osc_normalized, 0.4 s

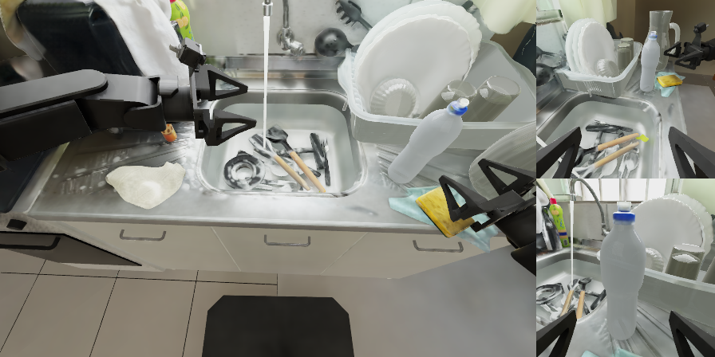R 455 -328 274, 92 39 -9, 39 -92 2, 89. L 549 76 347, 22 -95 -23, -97 -22 -2, 85. Base. Camera 220 25 649, 50 2 -86, 2 -100 -1

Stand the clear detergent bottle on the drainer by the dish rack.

done
